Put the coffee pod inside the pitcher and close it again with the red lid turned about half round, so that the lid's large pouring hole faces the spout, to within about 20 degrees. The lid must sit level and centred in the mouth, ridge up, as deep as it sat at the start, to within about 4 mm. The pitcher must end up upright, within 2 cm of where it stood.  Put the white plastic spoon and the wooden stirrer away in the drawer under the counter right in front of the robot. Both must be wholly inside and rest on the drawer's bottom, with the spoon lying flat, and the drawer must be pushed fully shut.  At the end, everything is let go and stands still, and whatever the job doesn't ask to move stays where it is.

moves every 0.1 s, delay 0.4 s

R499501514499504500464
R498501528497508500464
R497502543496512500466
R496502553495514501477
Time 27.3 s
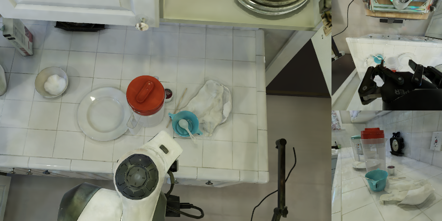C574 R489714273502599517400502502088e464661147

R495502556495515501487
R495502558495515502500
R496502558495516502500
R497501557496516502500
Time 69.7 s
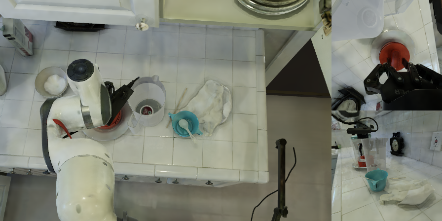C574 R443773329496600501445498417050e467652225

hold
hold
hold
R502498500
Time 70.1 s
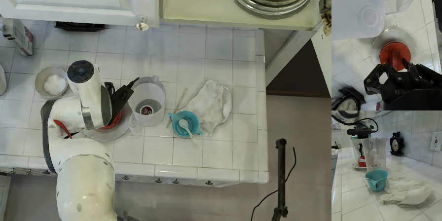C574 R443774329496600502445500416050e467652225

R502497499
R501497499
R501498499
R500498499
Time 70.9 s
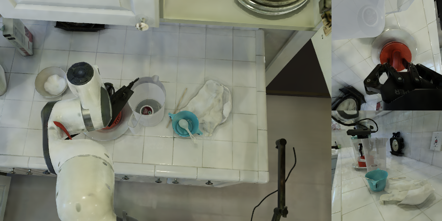C574 R443774329497600504446501416050e467652225

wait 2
R500500499500500500460
R500500499500500500460
R500500499500500500460
R500500500500500500463
R500500500500500500473
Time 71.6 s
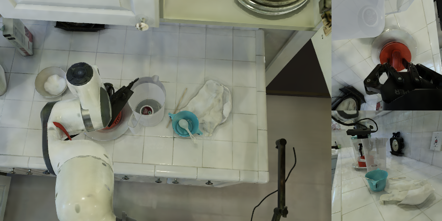C574 R443773329497600504446501416049e467652224

R500500500500500500474
R500500500500500500474
hold
hold
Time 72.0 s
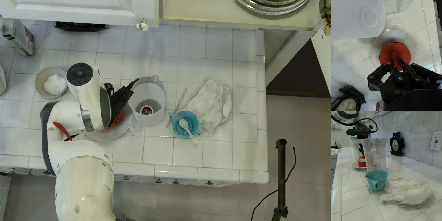C574 R443774329497600504446501416026e467651224

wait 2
R500485501500502500490
R501470502499504500490
R503451504499511501490
R503437506498518502490
R503432506498523503490
R503433505498525503490
R502439501498526505490
R501443498498527506490
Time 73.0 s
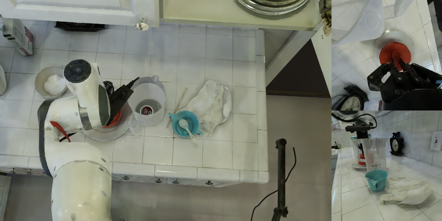C574 R444764330499600504439502421026e465650220

R501448493497527507490
R502450490498527507490
R504452487498527507490
R506454486499527507490
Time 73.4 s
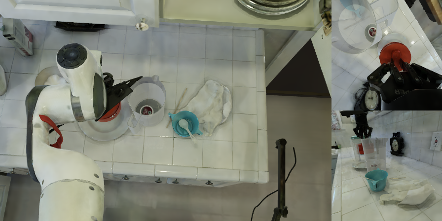C574 R446747330498600504422501437026e463648214

R511458486499527506490
R515461487500527506490
R521467491500526504490
R526471494500526503490
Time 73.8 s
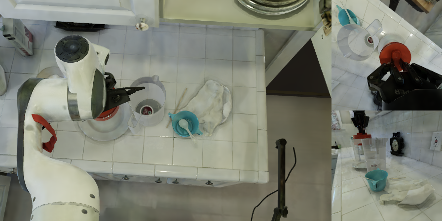C574 R448733327495600504408497461026e461647207

R533477500499527502490
R538481505498527502490
R543486511498526501490
R546489515497524499490
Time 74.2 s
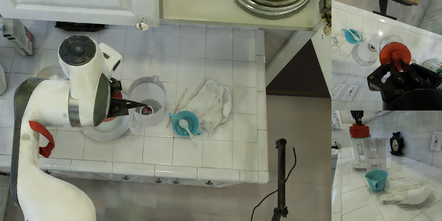C574 R454721323495600507401495490026e459646199

R537493515497518499490
R536498518496517498490
R535502520496516499490
R532503520496514499490
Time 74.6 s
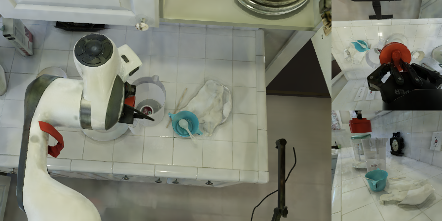C574 R465716323496600509401495515026e459646197

R529507519496512500490
R524510517496510500490
R520511515496508500490
R513509513497505500490
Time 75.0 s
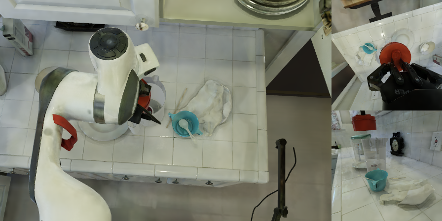C574 R475715325501600508406498533026e461646200

R509509511497502501490
R506509510
R506510510
R506511510499501501490
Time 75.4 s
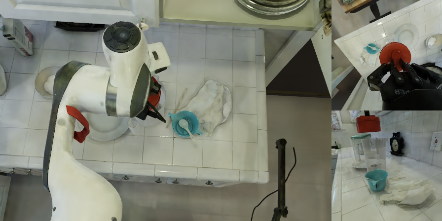C574 R482717327503600506410500543026e463646205

R506512510
R506514510
R506513510
R506511509
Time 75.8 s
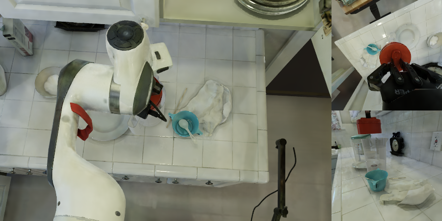C574 R483719328503600504410501544026e464647206

R506508509
R505507509
R505506509
R505506508
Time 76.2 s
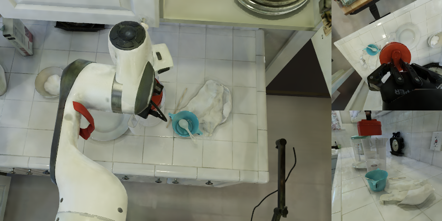C574 R483721328502600503411500545026e465647207

R504505507
R503504506
R501501504
R499499503
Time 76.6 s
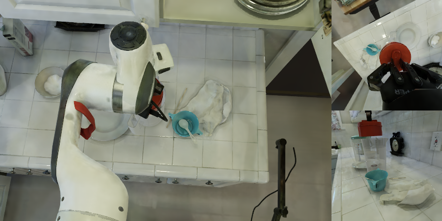C574 R483722329502600504411500545026e465647207

R498497502
R499496501
R500497500
hold
